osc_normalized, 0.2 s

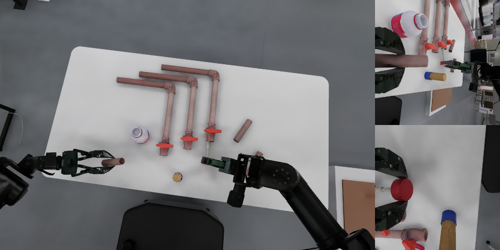R 414 -114 28, 9 59 -81, 7 80 59, 42. L 359 239 113, 16 -89 -42, -98 -18 0, 25. Camera 358 -42 964, 20 3 -98, 14 -99 0

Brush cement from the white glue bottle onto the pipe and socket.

[0.004, -0.010, 0.000, -0.002, 0.113, 0.002, 1.00, 0.000, 0.000, 0.000, 0.000, 0.000, 0.000, 1.00]
